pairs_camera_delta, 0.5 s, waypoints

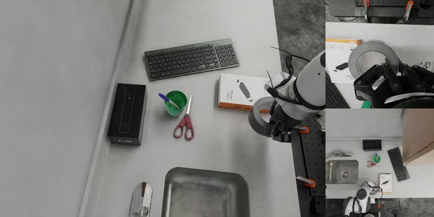R 331 66 750, 1 45 89, -8 89 -45, 22. Camera 809, -1 -45 -89

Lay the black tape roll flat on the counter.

position x=+18 y=+81 z=-18 rotation rx=+0.1 ry=+0.1 rz=+0.2 grip=-22
